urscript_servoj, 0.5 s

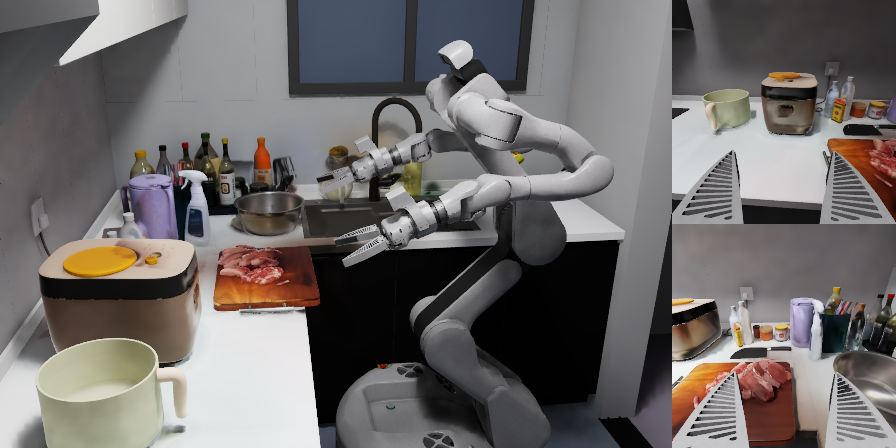R joints -125 4 12 -168 9 -24 6, 362 -267 244, 94 0 -35, -1 -100 -2, 119. L joints 125 -4 -14 -168 -10 24 -6, 360 284 236, 93 3 -36, 3 -100 0, 119. Base. Camera 544 1771 855, -10 -93 -34, -99 11 0
servoj([-2.1823, 0.0699, 0.2084, -2.9392, 0.1655, -0.4129, 0.1112]) # right
rq_move(2) # right
servoj([2.1739, -0.0779, -0.2386, -2.9244, -0.1770, 0.4189, -0.1007]) # left
rq_move(2) # left
set_base([0.000, 0.000, 0.0000])

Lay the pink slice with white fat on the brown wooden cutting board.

set_base([0.025, 0.000, 0.0000])
